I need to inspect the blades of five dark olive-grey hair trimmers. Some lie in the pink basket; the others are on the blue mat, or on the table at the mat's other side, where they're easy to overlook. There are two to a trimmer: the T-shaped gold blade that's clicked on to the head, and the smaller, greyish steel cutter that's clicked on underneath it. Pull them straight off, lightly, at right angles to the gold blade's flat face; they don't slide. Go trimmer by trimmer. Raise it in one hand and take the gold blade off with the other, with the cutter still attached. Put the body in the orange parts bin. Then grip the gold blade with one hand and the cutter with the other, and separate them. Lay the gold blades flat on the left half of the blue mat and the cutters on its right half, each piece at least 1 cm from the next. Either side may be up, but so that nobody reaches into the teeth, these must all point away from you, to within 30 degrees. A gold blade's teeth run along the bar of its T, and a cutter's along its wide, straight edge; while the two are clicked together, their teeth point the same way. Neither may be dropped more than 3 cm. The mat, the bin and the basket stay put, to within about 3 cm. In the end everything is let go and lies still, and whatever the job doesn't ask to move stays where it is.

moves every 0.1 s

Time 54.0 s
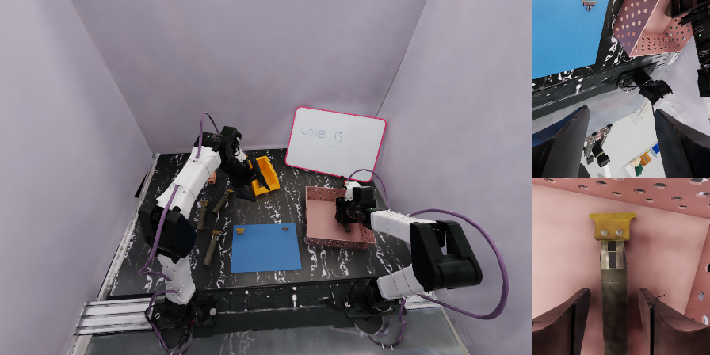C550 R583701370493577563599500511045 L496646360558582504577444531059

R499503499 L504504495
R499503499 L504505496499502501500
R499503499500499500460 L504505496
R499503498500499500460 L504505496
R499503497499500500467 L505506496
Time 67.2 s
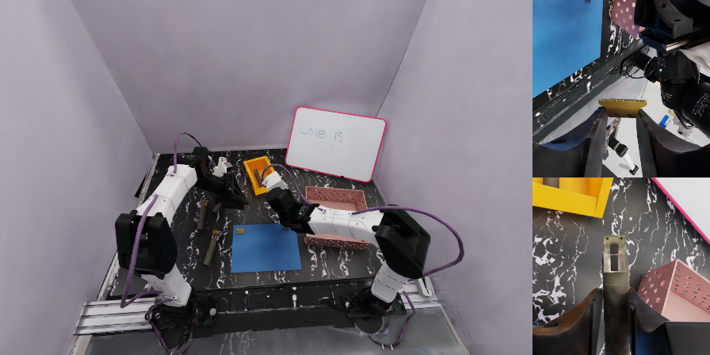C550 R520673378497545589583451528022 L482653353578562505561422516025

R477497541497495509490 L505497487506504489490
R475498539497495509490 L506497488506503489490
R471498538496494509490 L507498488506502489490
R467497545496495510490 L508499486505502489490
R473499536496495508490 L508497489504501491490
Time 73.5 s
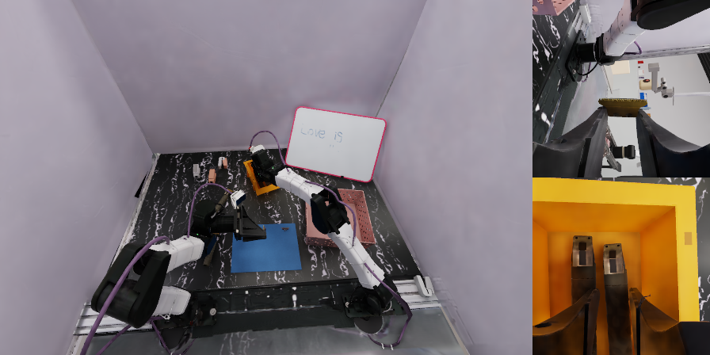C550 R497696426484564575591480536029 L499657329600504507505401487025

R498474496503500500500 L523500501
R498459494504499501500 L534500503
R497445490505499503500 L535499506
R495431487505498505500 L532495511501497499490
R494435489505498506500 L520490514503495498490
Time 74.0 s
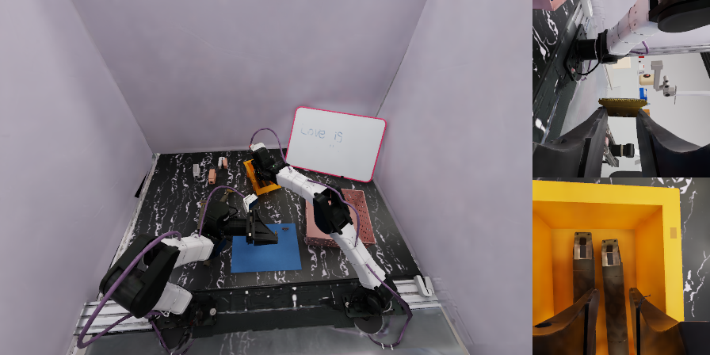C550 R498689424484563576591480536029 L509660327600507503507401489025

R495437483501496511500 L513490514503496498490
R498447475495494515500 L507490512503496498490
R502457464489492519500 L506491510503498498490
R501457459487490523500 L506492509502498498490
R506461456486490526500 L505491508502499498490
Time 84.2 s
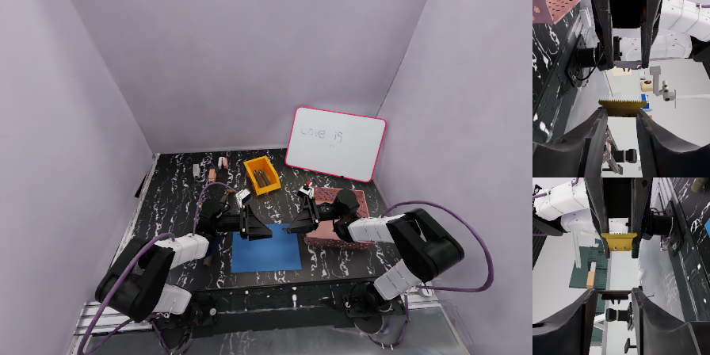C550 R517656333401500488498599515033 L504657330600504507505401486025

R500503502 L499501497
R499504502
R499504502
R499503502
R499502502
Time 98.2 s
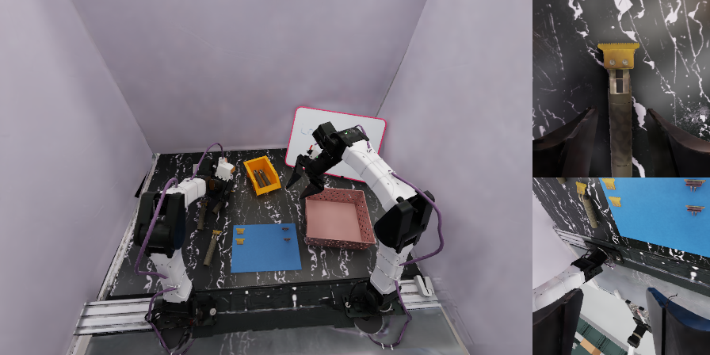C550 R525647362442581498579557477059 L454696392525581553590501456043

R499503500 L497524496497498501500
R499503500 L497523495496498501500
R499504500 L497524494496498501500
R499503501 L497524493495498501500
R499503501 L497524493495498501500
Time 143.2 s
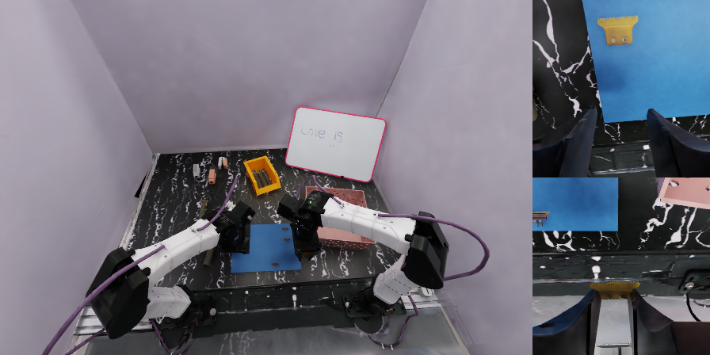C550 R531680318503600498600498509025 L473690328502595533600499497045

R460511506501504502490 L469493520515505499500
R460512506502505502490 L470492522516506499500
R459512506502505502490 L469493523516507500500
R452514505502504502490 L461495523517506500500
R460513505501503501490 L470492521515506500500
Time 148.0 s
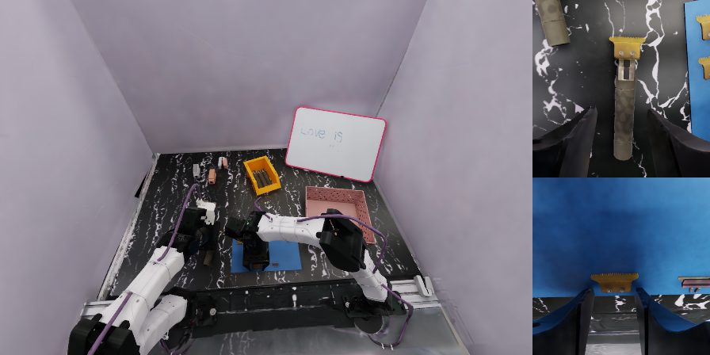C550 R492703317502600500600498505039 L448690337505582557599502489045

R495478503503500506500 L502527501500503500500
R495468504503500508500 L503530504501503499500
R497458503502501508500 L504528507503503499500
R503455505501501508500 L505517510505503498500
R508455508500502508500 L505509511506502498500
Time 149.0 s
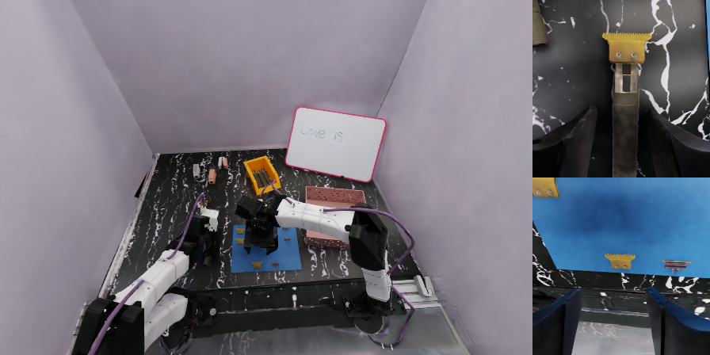C550 R494687327486599506599514499059 L448701337505581558599503487045

R521471511493501509500 L502503500
R520470510494501509500 L502503500500501499460
R520470510494501510500 L501503499499501499460
R519471510494500510500 L499503499499500500466
R520471510494500510500 L498503498498499501479
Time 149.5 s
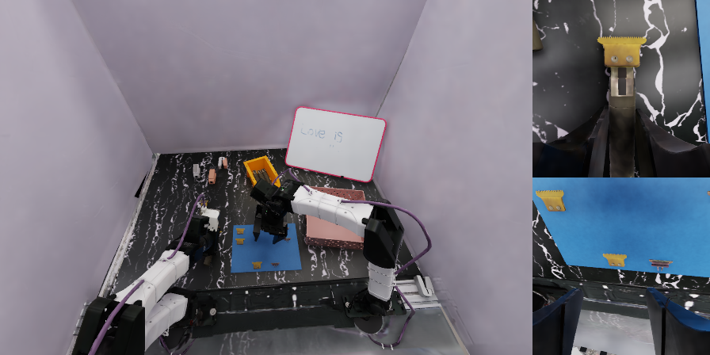C550 R500679335477597504597523494059 L449701338508581559599501485022

R519471511494500510500 L498496498499499501479
R519471509494500510500 L498488498499499501479
R519471508494500510500 L503475499500500503490
R518471507494499510500 L509461499502500504490
R514474502495498509500 L509460503503500504490
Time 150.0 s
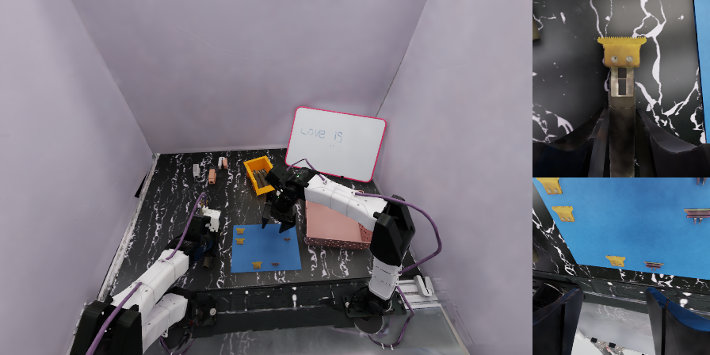C550 R506674343470595503595530488059 L450698336508583556598503482022

R511474501495498509500 L520457509509500505490
R510473501496498509500 L526460511512498507490
R510471503496499510500 L534461511514499509490
R511468506497500510500 L538458515516498509490
R510466506497499511500 L535457519518495509490
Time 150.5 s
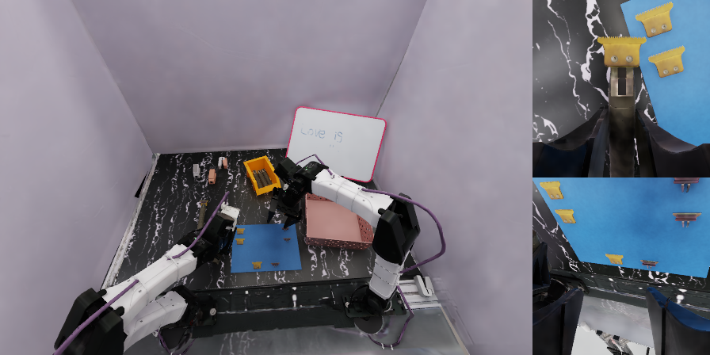C550 R511672347466594501593534485059 L463690336505579561595515473022

R509465506498499511500 L535456520520494509490
R505467503498498510500 L525461518518493507490
R506467503499498510500 L525461517518493506490
R506467503498498510500 L527459517519493506490
R508466505498499511500 L535456517520495508490
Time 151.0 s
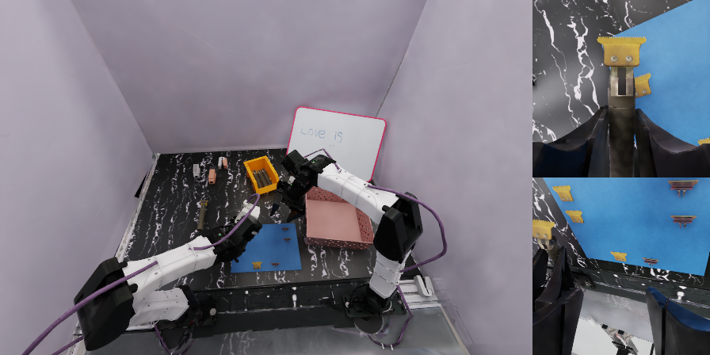C550 R513667351461592500591538483059 L476684339497570571591532472022

R507469503498499510500 L531460515518496505490
R506469503498499510500 L529459515518496505490
R506469502498499510500 L528458515519495506490
R507467505499499511500 L535454515520497508490
R506470504499499510500 L531459512518497505490
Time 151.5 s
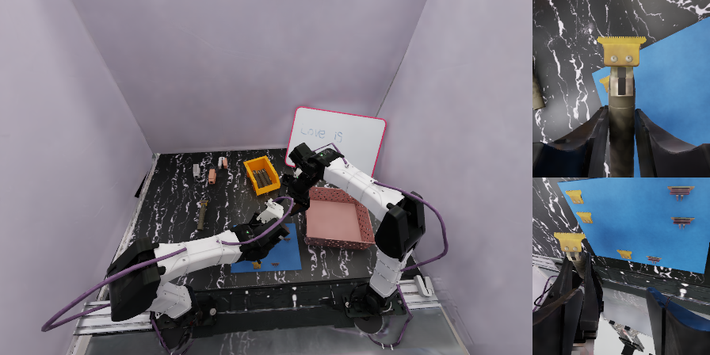C550 R517663355457590501588542480059 L490677342494560580585545473022

R507471504498499510500 L528458511518497506490
R507469504498498511500 L527457512519497507490
R507469505498499511500 L532455512519498508490
R510468509497499512500 L529458509517499506490
R512469510496500512500 L519461508516498505490
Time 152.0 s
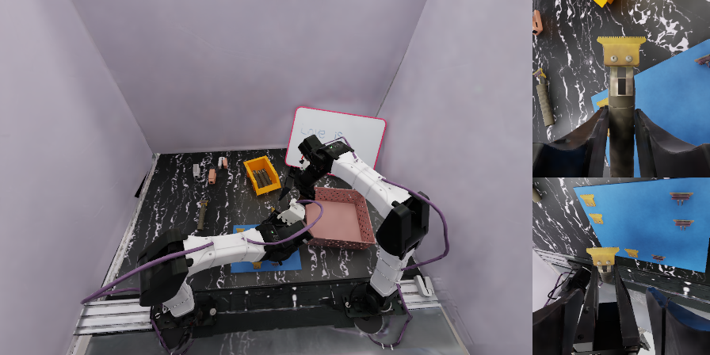C550 R520657360451587503585548478059 L503671345492549587580555476022

R505472506496498512500 L507466507513496504490
R499478500495496512500 L502470506511496502490
R486488489495492510500 L500472505509496501490
R478493483495491508500 L499473504509497500490
R475495482496491507500 L499474504508497500490
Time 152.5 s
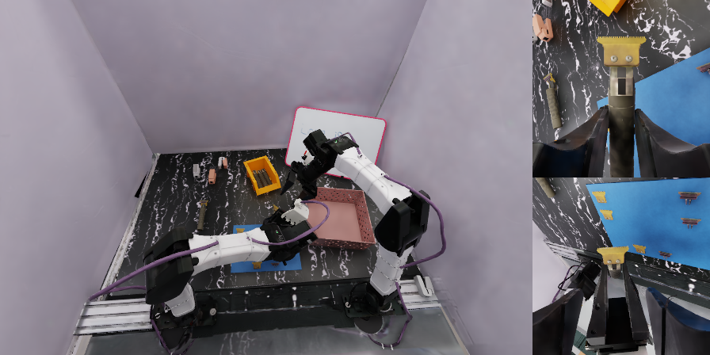C550 R520654361447585500582552478059 L504670346490546588578559478022

R475496482497491507500 L500474503508497499490
R480498487497493507500 L500476503507497499490
R484500493497496506500 L499482502506497499490
R487503494496497506500 L497489501504498500490
R487504494496497505500 L496495501
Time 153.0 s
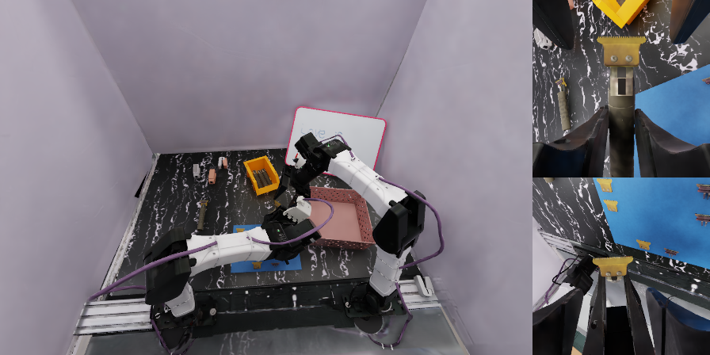C550 R514655357445584498583554484059 L505664347488540591578560484022

R488505493495497505500 L498498500
R489503494496498505500
R490502495496498505500
R491502495496499505500
R493499496496499505500
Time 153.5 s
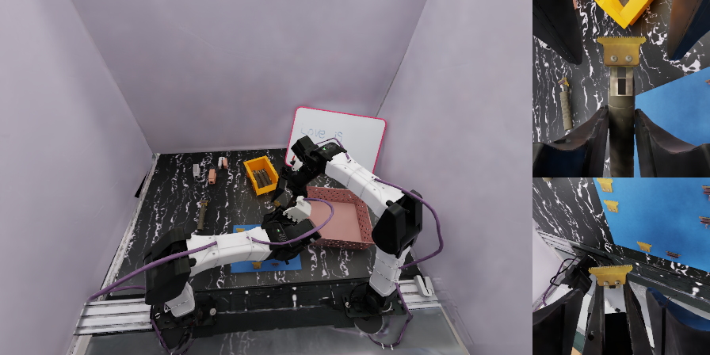C550 R512657357445584497583554485059 L504663347487539591578561485022

R494499496496499505500
R495497496496499505500
R495497496496499505500
R496496495495499504500 L500502500
R496496495495498504500 L500502500
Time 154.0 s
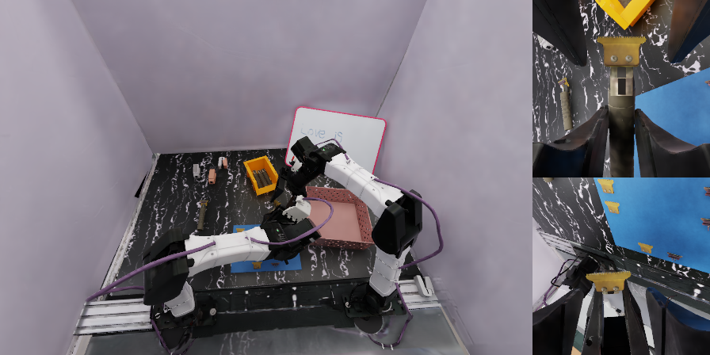C550 R512658357444583497582555484059 L504663347487539591578560485022

R496496495496498504500 L500502500
R497497496496499503500 L500502500
R499496497498499502500 L500503500
R500496498 L500502500
R501498499 L500502500
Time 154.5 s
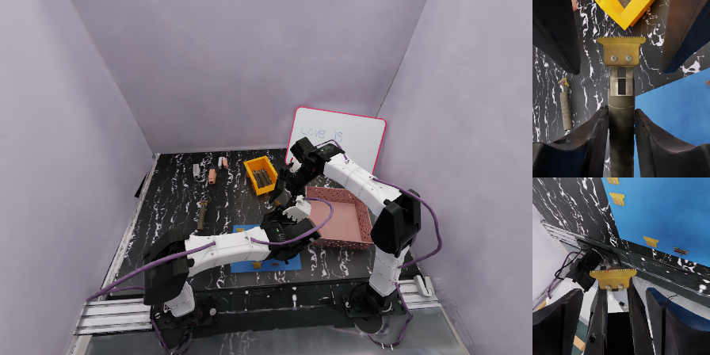C550 R510657355442581493581556483059 L504663347487539591579560485022

R501498500 L500502500
R501498501 L500502499
R501498501 L500502500
R500498502
R500498502
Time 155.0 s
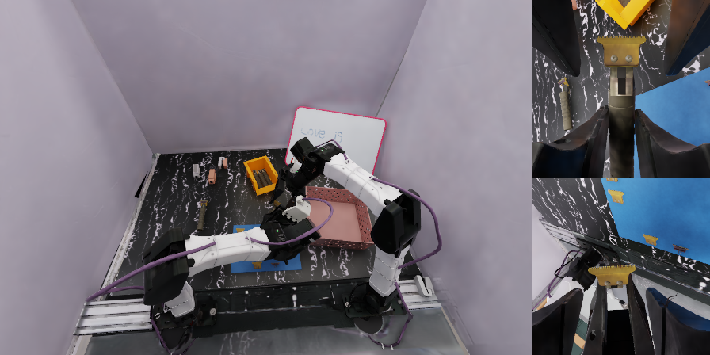C550 R511657355442581492581556483059 L504663347487539591578560485022

R500498502
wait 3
R499502501
R498504501 L499500500
R497507501
R496509502
R496510503
R496511502500500500485
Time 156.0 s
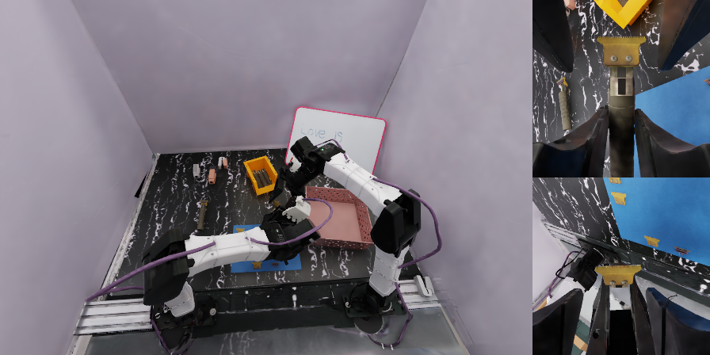C550 R510657355442581493581557484057 L504663347488540591578560484022

R497511501500500499485
R497511500499500499489
R498510499
R498509499
R498509499
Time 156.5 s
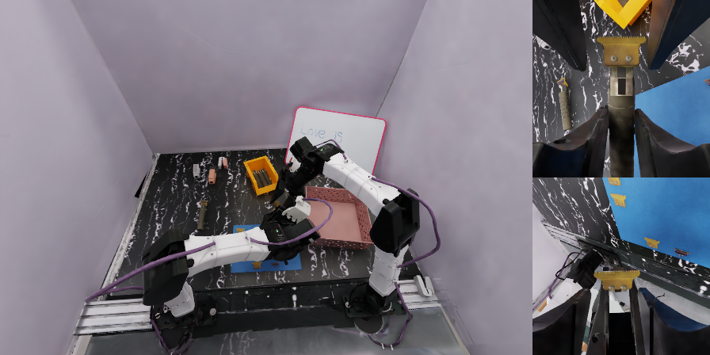C550 R510658356442581493581557484045 L504663347488540591578560484022

R498508499
R498508499
R499508499
R500506500
R501503500
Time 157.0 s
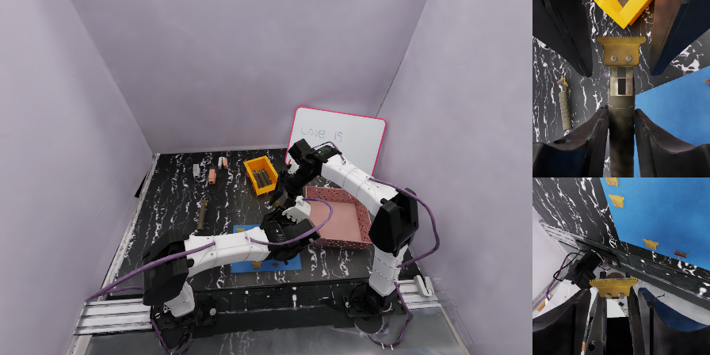C550 R509660355442581492581556484045 L504663347488540591578560484022

hold
hold
hold
R501499500500500500460
R500500500500500500460 L499500500
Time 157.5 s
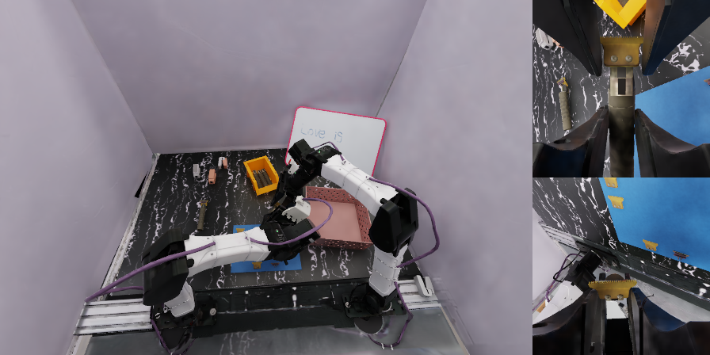C550 R509660356442581493581556483029 L504663347488540591578560484022

R500500500500500500468
R501500500500500500476
R501500500500499500476
R501500500500499500476
R503496500 L496503499
R506492501 L493507499
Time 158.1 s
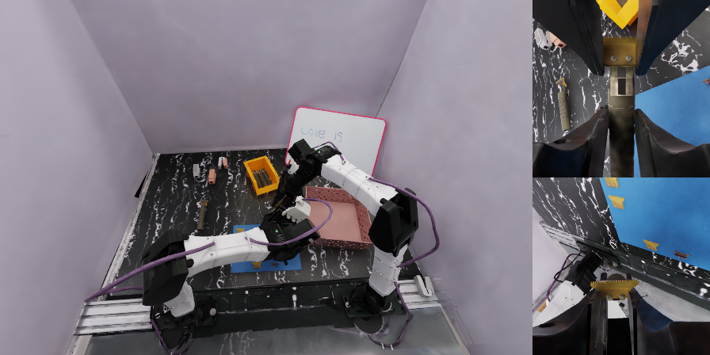C550 R509660356442581493581556483025 L504664347489540591579559484022

R509489500 L490511499
R511485500 L488513499
R512483501 L487514500499499503490
R513480502 L486515500499499505490
R512481503 L488513501499499504490
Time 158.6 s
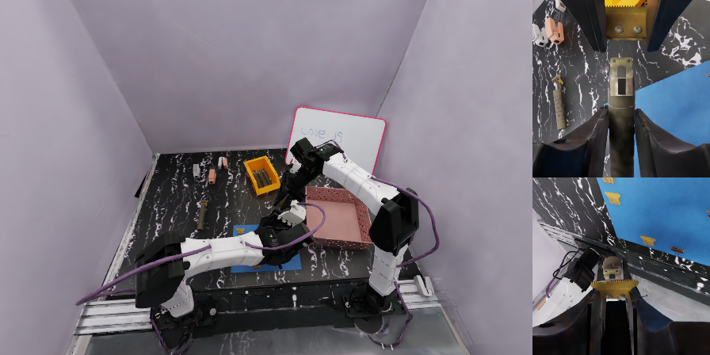C550 R512659356443582491582555482025 L501668346489540591579559484022

R509481501 L491509502
R508480500502499502490 L494506502
R506482500502499502490 L496503503
R505483501502499502490 L499502503
R503483501503499502490 L500501503
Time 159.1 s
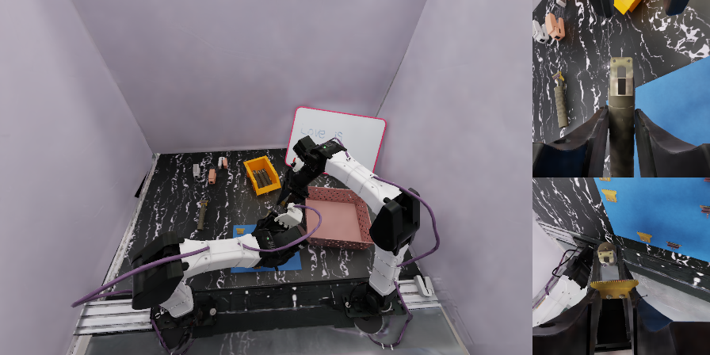C550 R514657356444582491582554482025 L499670345489540591578560484022

R502484501503499503490 L501501503
R502486501503499503490 L500501503
R502486501503499502490 L500501503
R501486501503499502490 L500501502
R500488500502500502490
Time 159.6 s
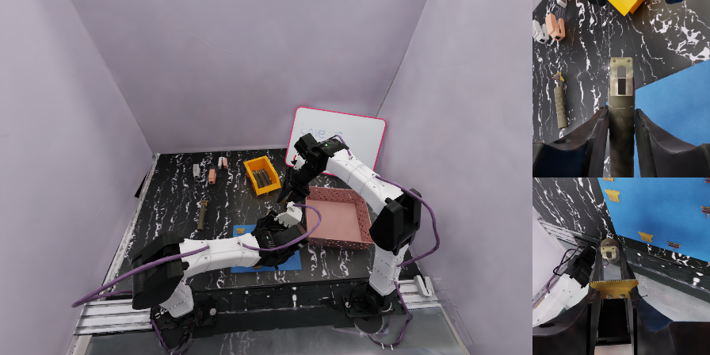C550 R514655356443582492582555484025 L499670346488539591579559484022

R500493498
R500496497
R500496497
R500497498
R500498498
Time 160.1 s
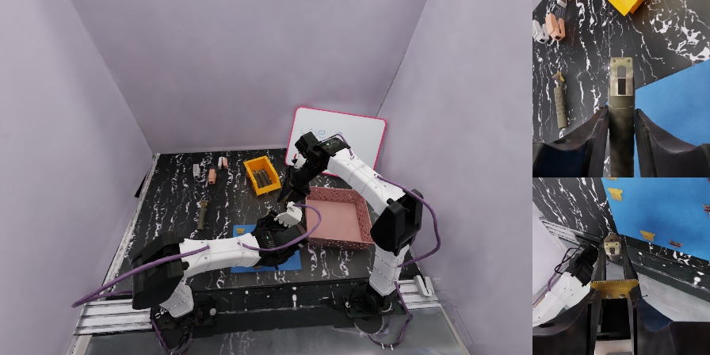C550 R514653356442581493581556484025 L499670346488539591579559484022

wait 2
R500503500
R500503500
R500503500
R500503500
R500503500
R500503500
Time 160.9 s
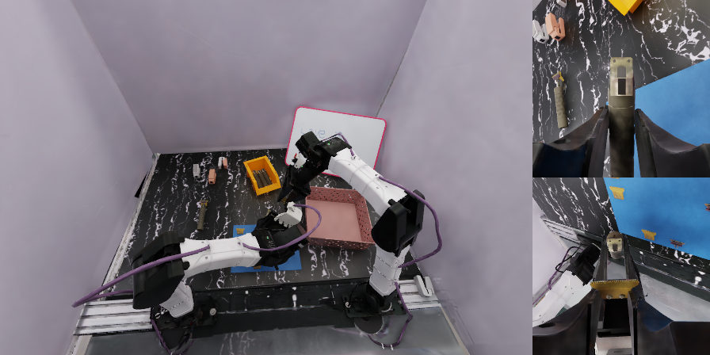C550 R514653356442581493581557485025 L499670346488539591579560484022

R500503500
R500503501
R500502501
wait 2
R504501501501499503490
R509501501502499505490
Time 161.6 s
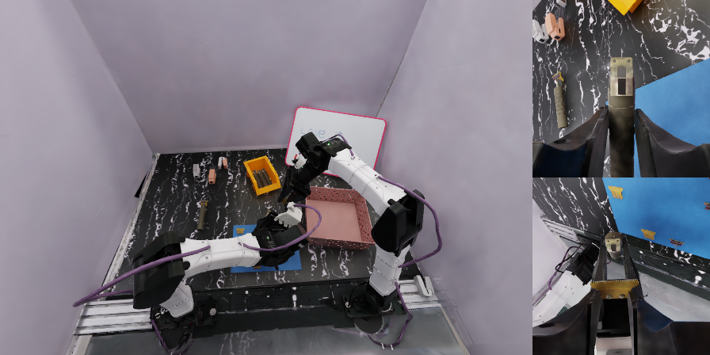C550 R515654356442581492581556483025 L499670346488540591579560484022

R522500502505498512490 L500500508499498498490
R531493502510497519490 L500500515499497496490
R530488501513495522490 L500501529498493491490
R523486501515494523490 L502499540498491487490
R511487500515492521490 L505498542499491485490
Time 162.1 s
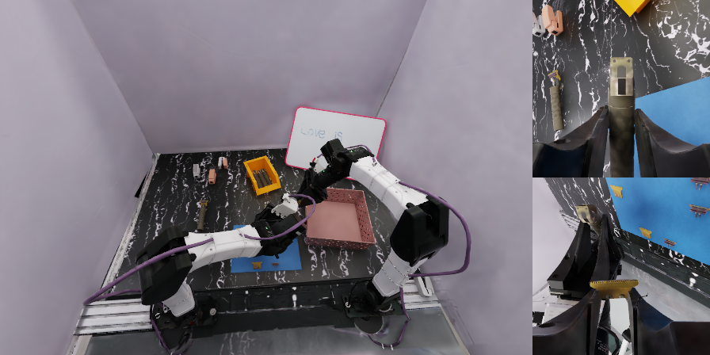C550 R528655356428570496569570482025 L496672354483543589582556489022

R501492496513492518490 L507497544499492483490
R495494493512492516490 L508498544499492482490
R493493493511494514490 L509498546499491480490
R492493492511495514490 L509498548499490479490
R491492493511496513490 L509498548499490479490
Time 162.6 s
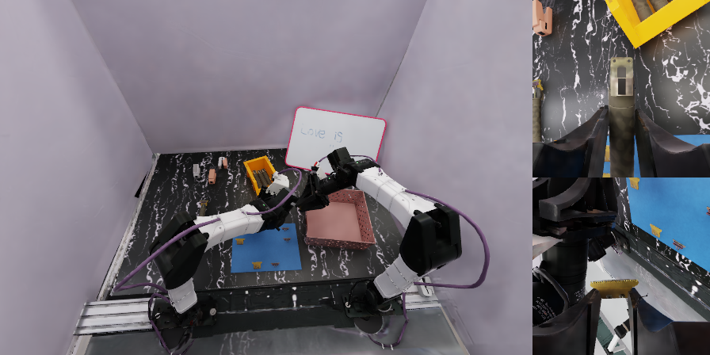C550 R528656352419558497558581490025 L495673372478548585591541500022

R491494493510496513490 L509498546499491479490
R490493493509497513490 L508498546499490479490
R489493493508497513490 L507499546498490480490
R489493492508497513490 L506500545498490480490
R489492492508497513490 L505501544497490481490
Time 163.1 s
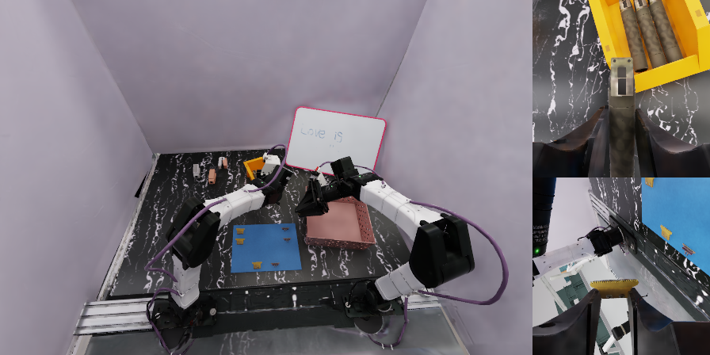C550 R526657348412548499548588494025 L495674391477554581597521513022

R488492491508497513490 L504502543497490481490
R488492491508497513490 L505502543496490481490
R487492490508496513490 L504502543496490481490
R487492490509496513490 L504502542496489481490
R487492490509496512490 L503502541496489481490
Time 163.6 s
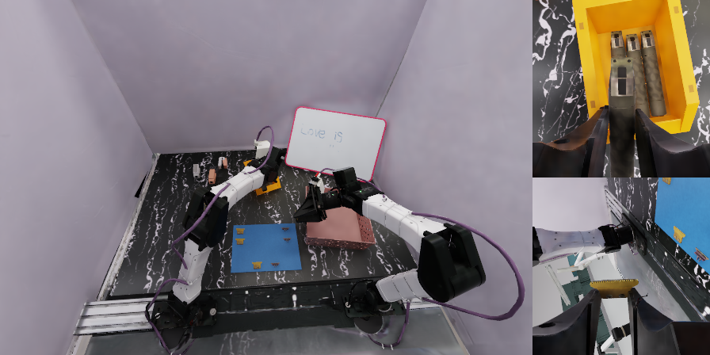C550 R524658343407537500537593498025 L495675409477560577596502527022

R487492489509496513490 L503504541496489481490
R487491488510496514490 L503506540496489481490
R489491491509496513490 L502506530496492485490
R488491490510496513490 L503513518495494488490
R487489489511497515490 L504519507494497491490
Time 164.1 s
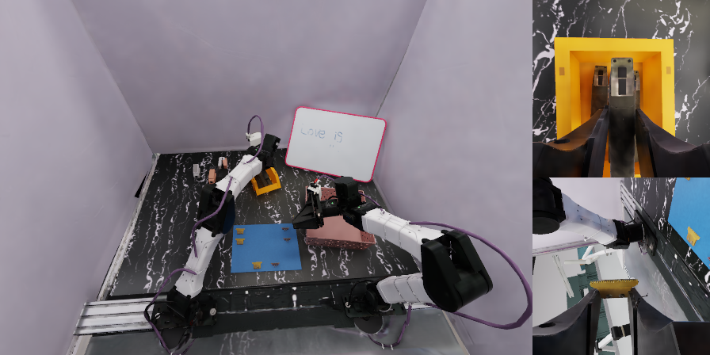C550 R522659338403525500525597502025 L494679424479566572592488538022

R487490487511497514490 L507521503495498493490
R488489488510497513490 L509521502496499494490
R490485494511498512490 L507517502497500495490
R491486496511498510490 L507511503498500495490
R493490497508498508490 L506505504500500495490
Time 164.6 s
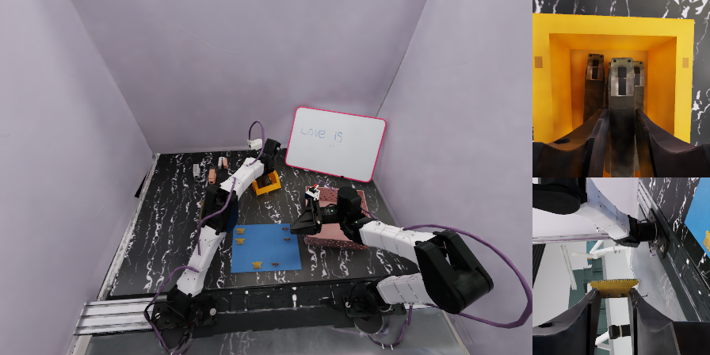C550 R520658334401513499513599508025 L495688424480571567591488539022

R493493497507498507490 L505501505501499495490
R493497497505499506490 L505501504501499495490
R493499496505499505490 L505503505500499495490
R493499495505499505490 L505505505500500495490
R493498497505500505490 L505504505500500495490
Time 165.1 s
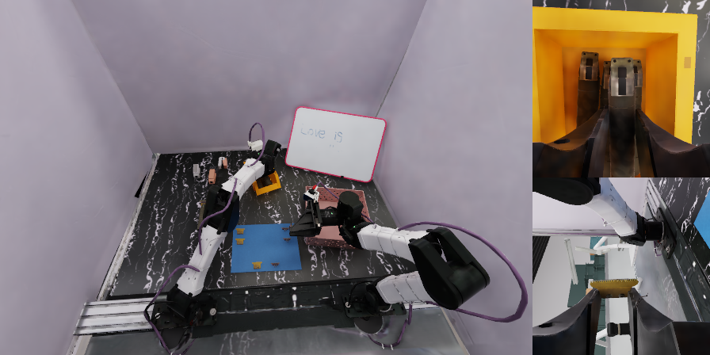C550 R519657331400507498507599511025 L496691424481572567591487539022

R494499499504500504490 L503502503500500496490
R494499500504501504490 L503499504501499496490
R495498502504501503490 L503498504501499496490
R495499502503501502490 L502498504501499497490
R495499503503501501490 L502496504502499497514
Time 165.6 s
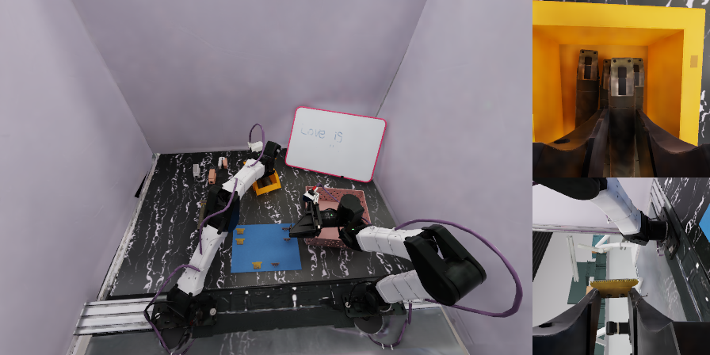C550 R518657330400504497504599512025 L497693424482573566591487539022

R495500503 L502494504502499496507
R496500503 L502493504502499496507
R497499504 L502494503502499497500
R499499505 L501494503
R499499504 L502494502
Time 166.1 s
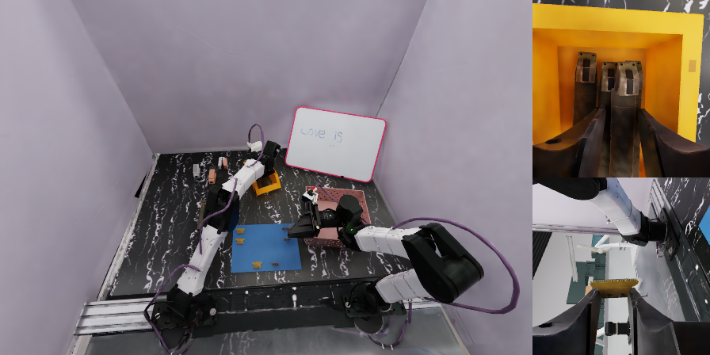C550 R518658330400504497503599513025 L497693425482573566590485540030

R499499502 L502495501
R500498502 L501495501
R500498501 L501495500
R500498501 L500496500
R500498501 L500496500
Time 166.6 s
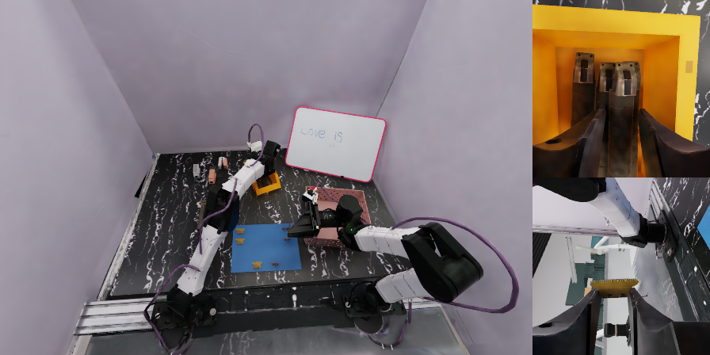C550 R517658331400504498504599513025 L497693425483573567590484540030

R500498501 L500496500
R500498501 L500497500
R500498501 L500497499
R500498500 L500497500
R500498500 L500497499
L500497500
L500497500
L500497500
L500497500
L500497500
R495500500 L499492498
